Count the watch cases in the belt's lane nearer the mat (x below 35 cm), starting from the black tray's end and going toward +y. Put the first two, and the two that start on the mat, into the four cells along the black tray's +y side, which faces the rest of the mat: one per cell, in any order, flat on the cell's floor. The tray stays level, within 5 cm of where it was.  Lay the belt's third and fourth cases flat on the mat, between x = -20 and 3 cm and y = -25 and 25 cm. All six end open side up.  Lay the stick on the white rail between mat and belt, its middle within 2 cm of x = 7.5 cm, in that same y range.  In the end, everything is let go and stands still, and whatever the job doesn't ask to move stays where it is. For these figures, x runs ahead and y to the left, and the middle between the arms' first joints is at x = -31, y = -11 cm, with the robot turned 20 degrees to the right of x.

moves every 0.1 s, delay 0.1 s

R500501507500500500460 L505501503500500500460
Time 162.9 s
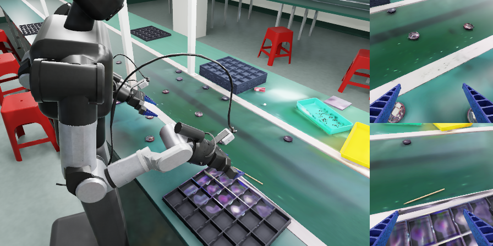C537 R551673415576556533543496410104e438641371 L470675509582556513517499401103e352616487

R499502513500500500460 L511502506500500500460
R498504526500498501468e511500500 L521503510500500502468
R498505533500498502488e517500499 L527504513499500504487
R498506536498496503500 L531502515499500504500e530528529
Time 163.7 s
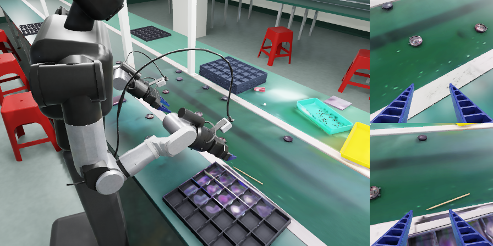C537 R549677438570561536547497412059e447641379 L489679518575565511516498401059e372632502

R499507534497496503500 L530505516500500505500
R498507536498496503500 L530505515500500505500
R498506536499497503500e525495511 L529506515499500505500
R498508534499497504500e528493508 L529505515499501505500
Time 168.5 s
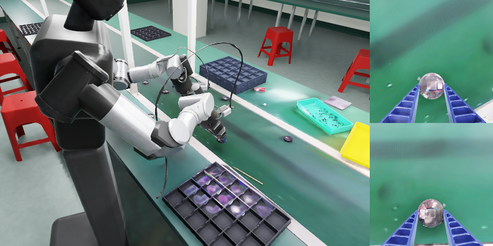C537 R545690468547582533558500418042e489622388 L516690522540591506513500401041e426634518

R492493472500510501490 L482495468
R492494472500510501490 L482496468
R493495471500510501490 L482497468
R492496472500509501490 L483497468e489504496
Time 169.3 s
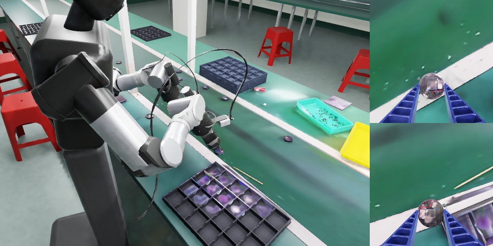C537 R539687445552584517531500405042e484626374 L502688497541591506513501401041e417639512

R494499476500514501490 L482500467e494502496
R494500477500515501490 L482501468e495501499
R496500487500509501490 L489501483
R497501489500510501490 L491502485
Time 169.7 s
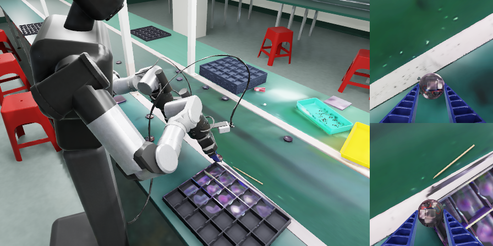C537 R537687436553584507514499401041e481628372 L495688485541591505512500401041e414640509

R497501486501513501490 L490502484
R496502487501512502490 L489502482e500500501
R497501489500512502490 L492503487e502498505
R498501492500511501490 L495502491
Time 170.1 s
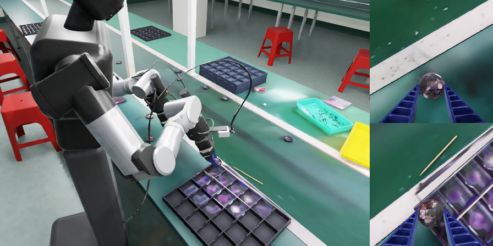C537 R536688431552586498496500400041e479629373 L492689479540591505513500401041e413640508

R499502493500510501490 L495502492
R499502493500508501490 L496501493
R499503495500507501490 L496503494e503498505
R499503496500507501490 L497503495e504498507
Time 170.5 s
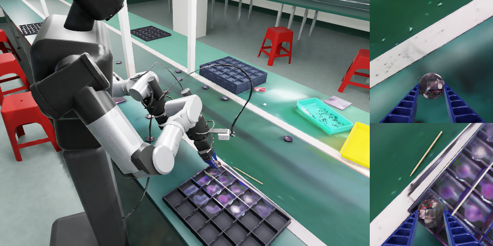C537 R535688428550586492484500401041e479630376 L490690476540591505513500401041e413640508

R499504496501507501490 L499503497
R500503496501507500490 L498504496
R499503497500505500490 L498504498
R499502499 L499502499
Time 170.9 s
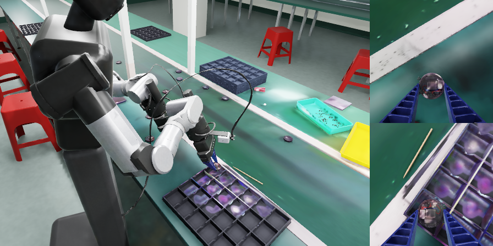C537 R535690427549586488475500403041e478630377 L489691474541591505512500401041e414640509

Le503499504
hold
hold
hold
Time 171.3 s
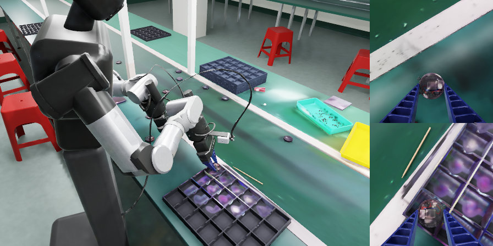C537 R535690427549586487475500403041e478631378 L489691474541591505513500401041e414640510

hold
R502505503 L500506501
R503511506 L500512501
R502512505 L498514501
R500512502 L498513501
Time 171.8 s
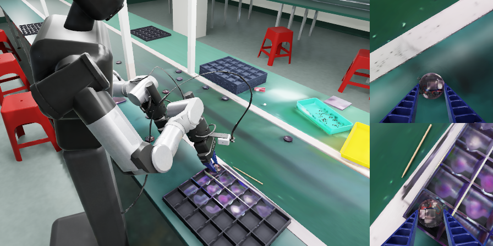C537 R536693428548587487474500403041e477631379 L490694474541591505512500401041e414640510

R500510500 L499510501
R499509500 L498508501
R499506501 L498506500
R499505501 L499504500e503498505
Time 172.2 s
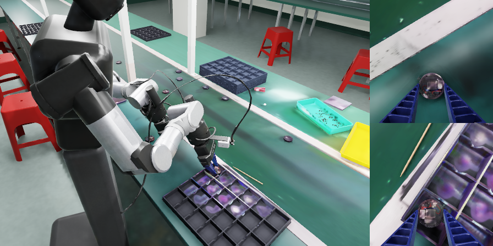C537 R536696428549586487474500403041e477631379 L489698474541591505512500401041e413640510

R500503500500500500514e504497498 L499502500500500501514e504498506
R499501500500500501507e504497498 L501500501500500500513
L500500500500500500509
hold
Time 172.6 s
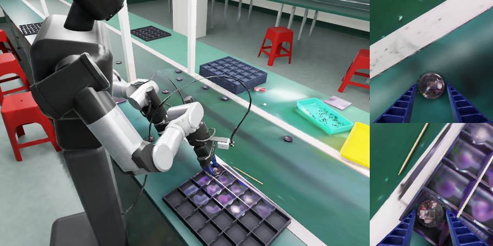C537 R535697428548587487474500403048e478631379 L489698474540591505513500401053e414639511

hold
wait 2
R500493500 L500496500
R500486500 L500491500
R497478505500499499500 L499484504
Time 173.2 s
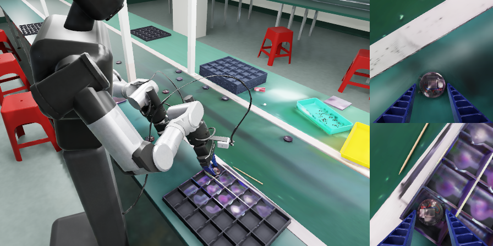C537 R535695428548587487474500403048e478631379 L489697475540592505513500401053e413639512

R491474509500498499500 L496479509
R483480517501492500510 L493482516500500499506
R476487523501487501510 L489487519499500499505
R472493523500484501506 L486492522
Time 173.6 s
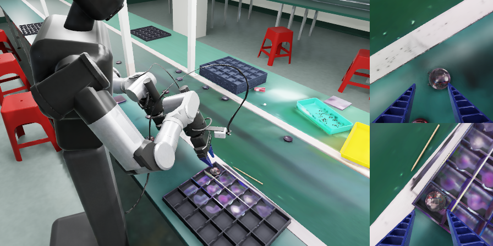C537 R530686434549587492484500401057e479630379 L486690481540591505513500401057e411637516

R471496523500483501500 L486492522
R471498523500482501500 L486494523
R472498522500482501500e502498497 L486495523
R471499522500482501500e503498498 L486496523
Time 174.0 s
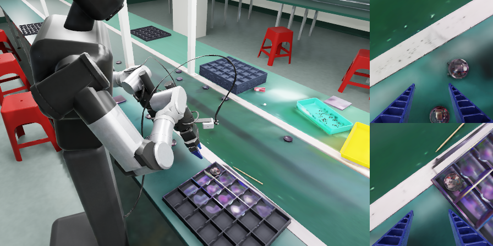C537 R518685443548588504509500400057e478631379 L480688490540591505513500401057e403633524

R473498523500482501500 L486496523
R472499523500482501500 L486496523
R472498523500483501500 L486497523
R470499523500483501500 L486498523
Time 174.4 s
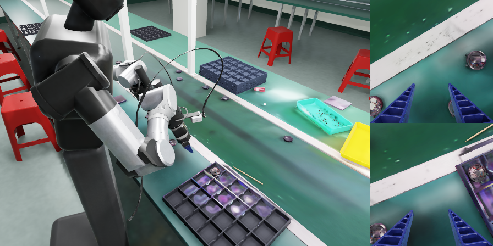C537 R507685452544588515534499406057e479630380 L475687500540591505513500401057e395628531

R471500523500482501500 L486498523
R470501523500482501500 L486499521
R471500523500483501500 L487499520
R470501522500483501500e508495510 L488500519
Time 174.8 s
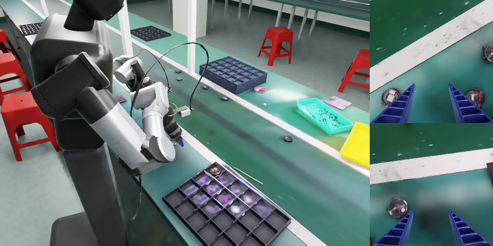C537 R495685461538589525556500417057e479630383 L469686509540591505513500401057e387620536

R471501522500483501500e509493511 L489500518
R472502520499481500500 L490500516
R472503520499481500500 L490501515
R475503517499481501500 L491501514
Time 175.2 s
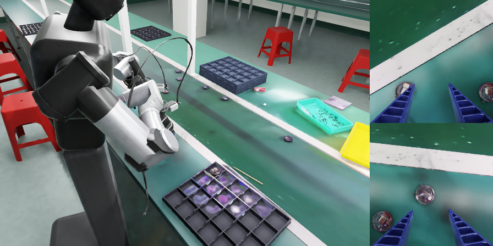C537 R483685470530589534576500435057e482628388 L466686515541591505512499401057e381614539

R477503516499481501500 L491502513
R481503513499481500500 L492502512
R480503512499481501500e511491507 L492502511
R482503509499481501500e511490506 L492502511
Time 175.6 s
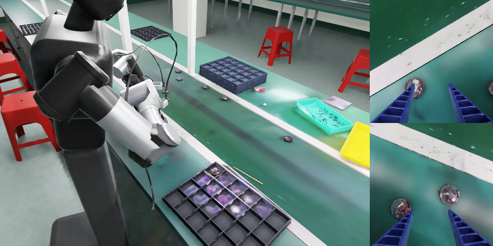C537 R474686476517590539591501458057e484626391 L463687520541591505512499401057e377609541

R484503507499481500500 L493502511
R485504505499481500500 L493503510
R486503505499482500500 L494503509
R492502502499490499500 L496502506
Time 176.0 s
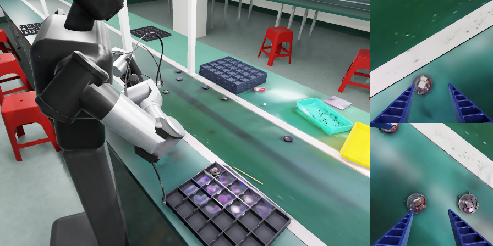C537 R468687479506591541599500485057e487623393 L460687524541591505512499401057e375605542

R493502502500490500500 L496502505
R491503503500487500500 L496502504
R494503502499489500500 L496502505
R496502500499494500500 L498501503
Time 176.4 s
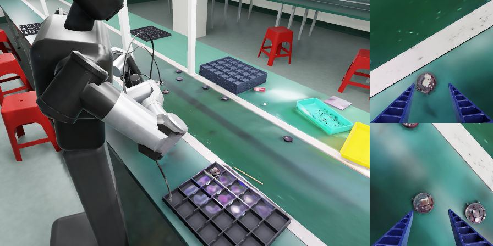C537 R465688480500591541600500501057e489621394 L459688526541591505513499401057e374604542

R497502501500496500500 L498502502
R495503501500494500500 L497504502
R494504501499493500500 L497504503
R494504501499493500500 L497504503
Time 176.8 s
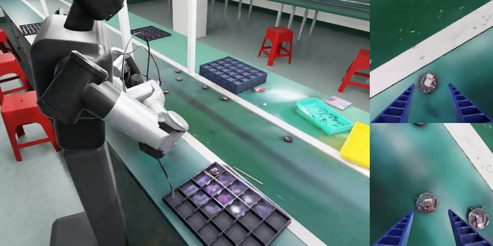C537 R463689480496591541600500508058e489620395 L459689526541591505513499401057e374603542

R496503501500495500500 L498503502
R498502500 L498502502
hold
Re503496502
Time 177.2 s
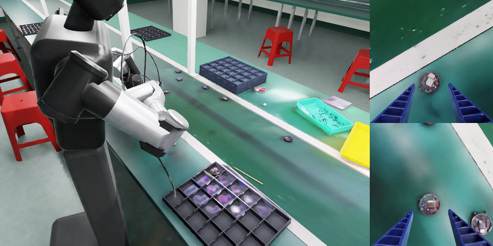C537 R462690481495591541599500513058e490620396 L459690527541591505513500401057e373603542

Re503496502
hold
hold
hold
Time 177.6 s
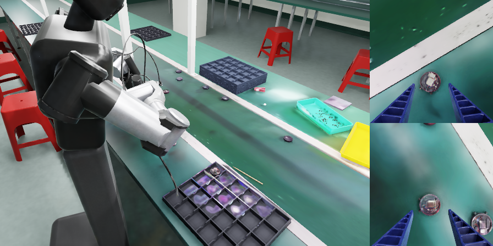C537 R462690481495591541599500513058e490619396 L458690527541591505513500401057e373603542

R500507502 L498507501
R499513505 L497514503
R499515504 L497516501
R498515501 L499515500
R499513499 L501512498
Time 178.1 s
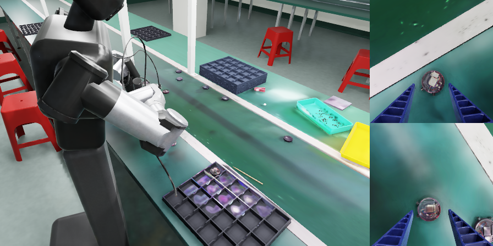C537 R462695482495591541599500513058e489621397 L457695528540591505513500401057e373605541

R498511499 L502509499
R499507500 L502506499
R499504500 L502504499
R499502501500500500471 L502502499500500500472
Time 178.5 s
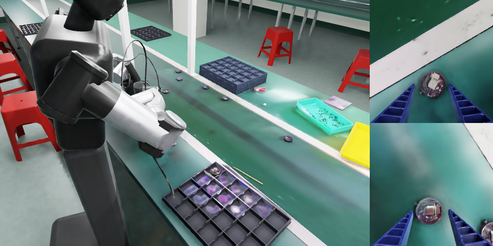C537 R462698482495591540599500513058e488622397 L457698528540592505513500401057e373607540

R498501501500500500471 L502500499500500500472
R498500500500500500483 L502499499500500500483
R499500500500500500488 L501500498500500500489
R499500500500500500488 L502500498500500499489
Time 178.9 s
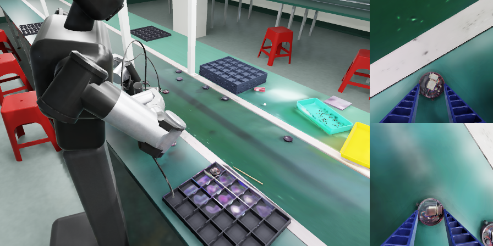C537 R462699482495591540599500513042e488622397 L457698528540592505513500401041e373607540

R499500500500500500488 L501500499500500499489
R499493500 L501493499
R500485500 L499487500
R508481490 L505482490
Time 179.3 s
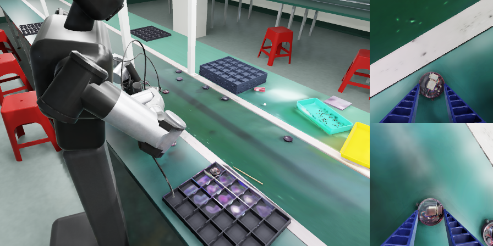C537 R461696481495592540599500513042e489621395 L458696528540591505513500401041e374608540

R515481480 L509481480
R519485474 L516484471500502499490
R518487474 L517489469
R519491472 L517492467499502499490
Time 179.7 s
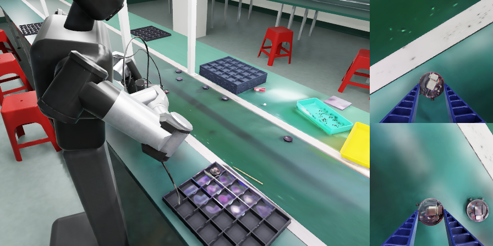C537 R468691471495592540599500513042e493617386 L462690519539592506512501401041e377612539

R518493472 L517493467
R518494471500501500490 L517494468500502499490
R519494471 L517495467
R518495471 L517496467499502499490
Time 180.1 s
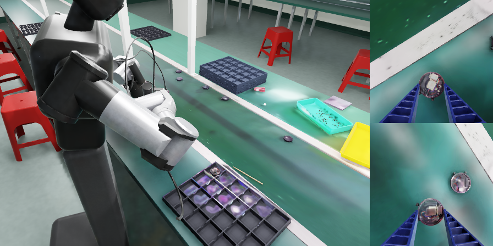C537 R476688459495592540599500512042e496611373 L468689506540592505510501401041e386622534

R519496471 L517496467499503499490
R518496471 L516497468
R519497471e494487466 L516498468500502500490e525522476
R519498471501501500490e492487467 L516499468
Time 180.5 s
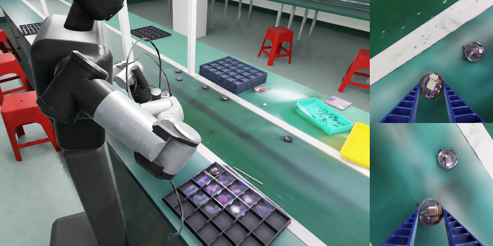C537 R483687446495592540599500513042e496605359 L474687492540592503507500400041e396631526

R519498471 L516499469
R519498470 L515500469500502500490
R519498470 L516500469
R520499470 L516501470500502499490
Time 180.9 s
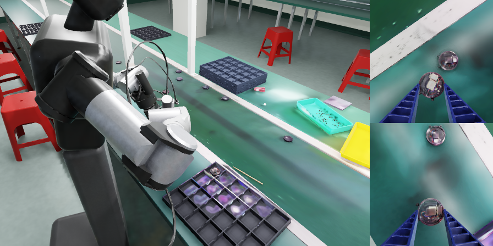C537 R490687434495591540599500512042e493598347 L480687480540592502505500400041e405637517

R521500470500502500490 L515501471
R521500470 L513502472500502500490
R520501470 L514502471
R520502471 L514502473501502500490
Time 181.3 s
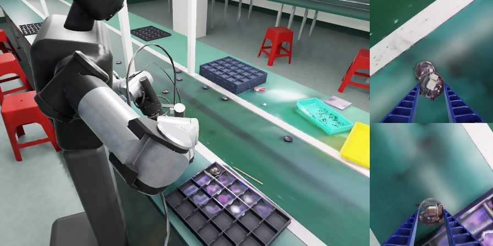C537 R498687421495591541599500511042e490590339 L486688468540591500502499400041e414640509

R518502474 L512502476501503500490
R513502480e492495490 L509502483e519498496
R510503484e492498492 L507503487500502500490e517496501
R509502487 L507503489
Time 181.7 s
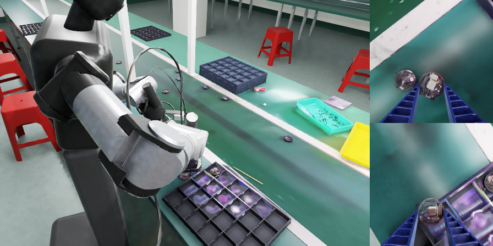C537 R503688413495591540599500511042e487586335 L490689460540592499499500400041e421640504

R510501488 L506503490500502500490
R508501491500502500490 L505501490
R506501494 L504501494e513495505
R505501495 L503502495e514494508
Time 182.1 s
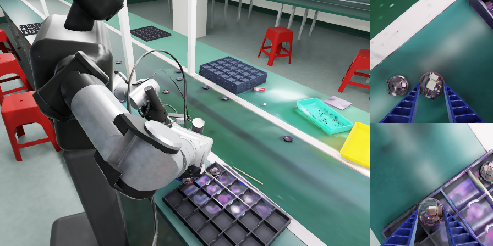C537 R506689409495591540600501509042e486585334 L491690455540592498498499400041e425639504

R505502495 L504503498501502499490
R505503495 L503504496
R504503495 L503504497
R504503496 L503503496e510496504
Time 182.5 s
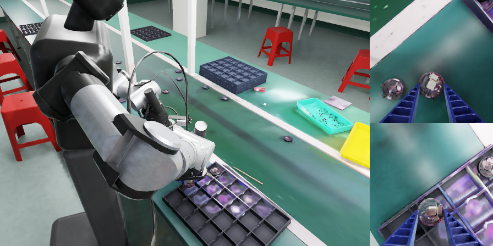C537 R507690407496591541600500509042e486585333 L492691455540592498496500400041e428638505

R503502497 L502501497e510496505
L502500501
hold
hold
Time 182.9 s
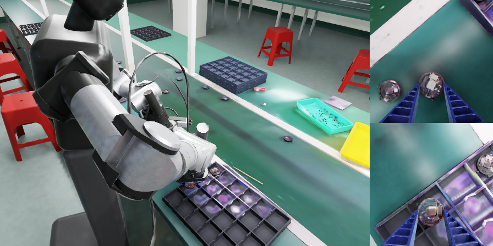C537 R508690407496591541600500509042e486586334 L493691453540592498496499400041e430637506

hold
R499505503 L501506501501501500490
R498510507 L501511501
R498513505 L500513502
R499512501 L500512502
R500511499 L499511502e503497506
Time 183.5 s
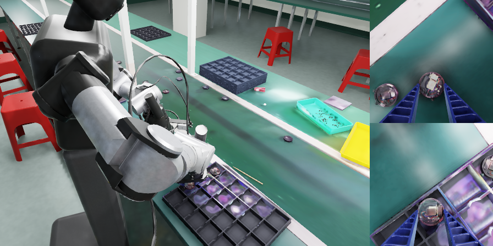C537 R507695408496591541600500509042e486589335 L493696453540591498495500400041e430637506

R500509500 L499509501e505496507
R501506500 L500505501
R500504500 L500503500
R500501501500500499514 L500502501500500499514
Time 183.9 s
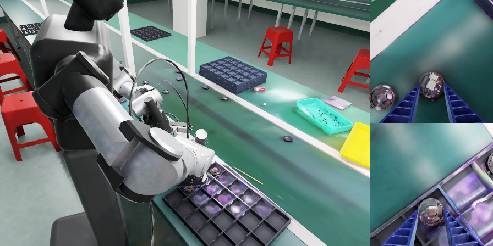C537 R507698408496591541600500509042e486590336 L493698454540592498495500400041e431636508

R500500500500500499507 L500501501500500499513
L499500501500500500510
hold
hold
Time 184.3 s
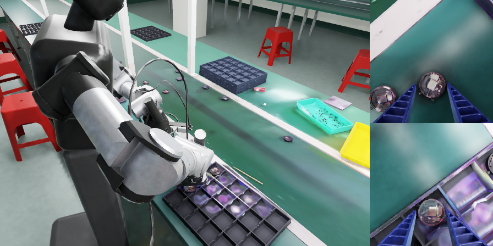C537 R507698408497591541600500509048e486591335 L493698454541591498495500400053e431636508

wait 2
R500497500 L500494500
R500495500 L500487500
R500487501 L499484513500499500500
R501481502 L499484527e499491526
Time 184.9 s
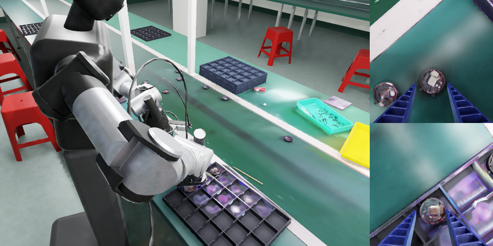C537 R506696407496592540600500509048e486589335 L492694456540592498495500400053e430636510

R502480504 L498487531500498499500e496491528
R499484511500499500510 L499490530500496499505
R497487518500499500510 L497493531499495500505
R497488521500498499506 L496495533500495500500
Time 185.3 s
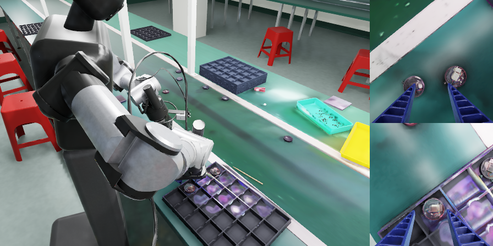C537 R506689411496592540600500509057e487587335 L491691469540592500500500400057e427632520

R496491521499497499500 L496495532500495500500
R496493523 L496496533500495500500
R496494522500498500500 L497496532500495499500
R496495522499497500500 L496497532500495499500
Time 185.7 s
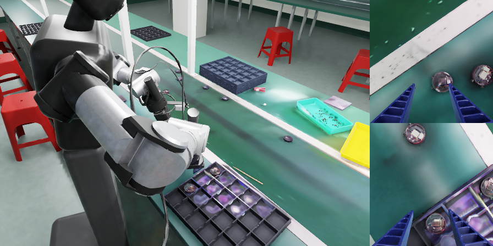C537 R503687419495592538599501512058e490589339 L489689483541591504507501400057e421629529

R496495523499497499500 L495497534499495500500
R496495523499497499500e507513514 L496497533500495500500
R495497521499497500500e506514515 L497497533500495500500
R496497523500498500500 L496498533499495500500
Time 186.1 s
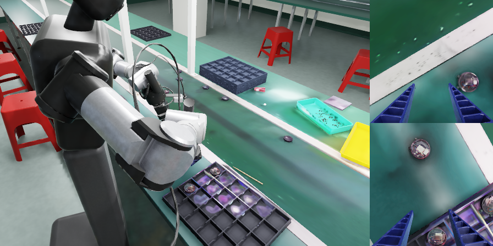C537 R501686428493593536599501516058e494594346 L487688496540591506514500401057e414624536

R497498521499498499500 L496498534500494500500
R497498522499497499500 L496499533500495500500
R495499522499497500500 L496498535500495500500
R496499520499498499500 L496499535501495500500
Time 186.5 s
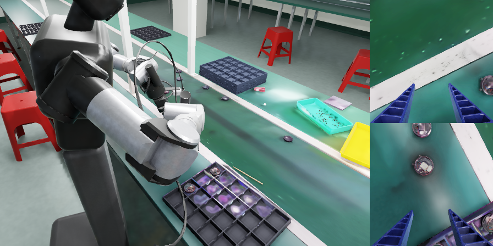C537 R499685436493593535598500520058e497598353 L486687511540591508522500402057e408618542

R496499521499498499500 L496500534501494500500
R495500522498497500500 L495500535500494500500
R495500521 L496499535500495500500
R496500520499498499500 L496500536500495500500e486490506
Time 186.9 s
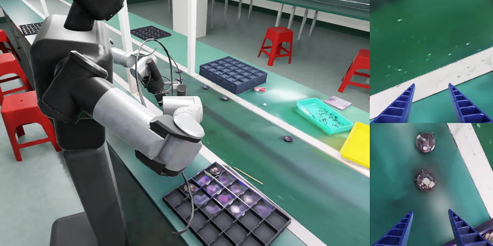C537 R497685445492594533597500523058e499601362 L484687524539591512529500404057e403612547

R496501520499497499500 L496500536500494500500e486491504
R496500520 L495501535501494500500
R496500518498498500500 L496500535501495500500
R496501517498497499500 L495501536500494500500
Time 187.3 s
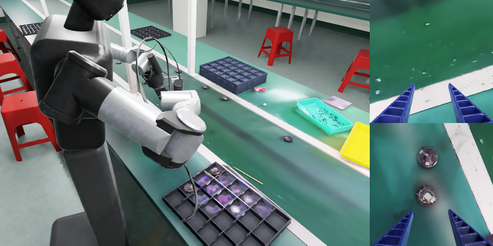C537 R494685453491595531597500526058e501603370 L482687538538591514535500406057e398607549

R497501516e500507519 L495500536500494500500
R497501514498498499500 L495501535500495501500
R497500515498498500500 L495500537501494500500
R498500515499498500500 L495500536501494500500
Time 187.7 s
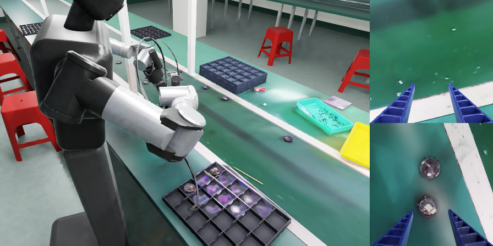C537 R493686459491595529596500529058e501605378 L481687552537591518543500410057e395602551

R498502512499498499500 L495502535500495500500
R498502511499497499500 L496501537500494500500
R498501511499497499500 L495501536500494500500
R498501511498498500500 L495501536500494500500
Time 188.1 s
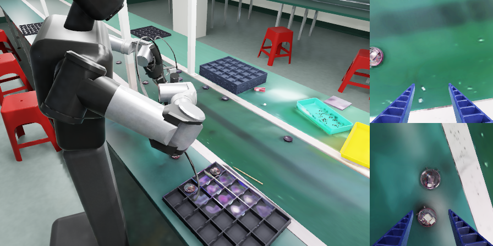C537 R492686464491596527595500533058e501606384 L479687566536591520549500413057e394599552

R497501511498497500500 L494502538501493500500
R499501510498497499500 L495501536501493500500e502503499
R498502511498497499500 L497501535500492500500
R497503511498496499500 L498502532500491500500
